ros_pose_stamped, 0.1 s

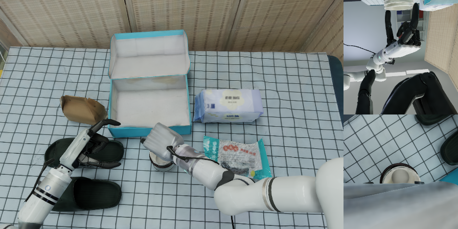R 407 5 127, -19 14 -97, 58 81 0, 98, tips -26 71 137, -35 155 140, -31 78 85, -43 79 67, -60 77 59. L 402 119 233, 4 -100 5, 100 4 5, 96, tips 15 72 140, 25 154 146, 30 81 88, 41 81 70, 55 84 57. Camera 221 -28 870, 38 0 -92, -2 -100 -1
right_pose: {position: {x: 0.4067, y: 0.0050, z: 0.1273}, orientation: {x: -0.303, y: -0.945, z: -0.037, w: 0.115}}
right_gripper: {position: 0.0980}
right_thumb: {thumb_x: -0.0262, thumb_y: 0.0713, thumb_z: 0.1372}
right_index: {index_x: -0.0352, index_y: 0.1546, index_z: 0.1400}
right_middle: {middle_x: -0.0313, middle_y: 0.0778, middle_z: 0.0848}
right_ring: {ring_x: -0.0432, ring_y: 0.0792, ring_z: 0.0669}
right_little: {little_x: -0.0603, little_y: 0.0769, little_z: 0.0593}
left_pose: {position: {x: 0.4017, y: 0.1193, z: 0.2335}, orientation: {x: 0.490, y: 0.483, z: -0.491, w: 0.535}}
left_gripper: {position: 0.0960}
left_thumb: {thumb_x: 0.0152, thumb_y: 0.0722, thumb_z: 0.1400}
left_index: {index_x: 0.0249, index_y: 0.1544, index_z: 0.1463}
left_middle: {middle_x: 0.0302, middle_y: 0.0810, middle_z: 0.0879}
left_ring: {ring_x: 0.0408, ring_y: 0.0809, ring_z: 0.0697}
left_little: {little_x: 0.0549, little_y: 0.0837, little_z: 0.0567}

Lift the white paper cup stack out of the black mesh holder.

right_pose: {position: {x: 0.4068, y: 0.0040, z: 0.1211}, orientation: {x: -0.305, y: -0.945, z: -0.038, w: 0.115}}
left_pose: {position: {x: 0.4015, y: 0.1195, z: 0.2332}, orientation: {x: 0.490, y: 0.483, z: -0.491, w: 0.535}}
